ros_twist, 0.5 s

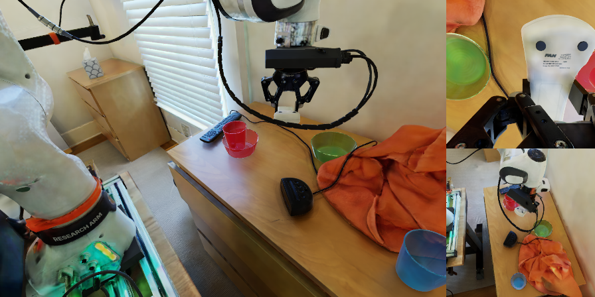R 528 -69 158, -8 3 -100, -67 74 7, 47. Camera 115 -424 464, 39 69 -61, 80 -58 -15

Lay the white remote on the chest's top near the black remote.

twist: {linear: {x: -0.072, y: 0.077, z: 0.014}, angular: {x: 0.09, y: -0.07, z: 0.28}}
gripper: {position: 0.007}
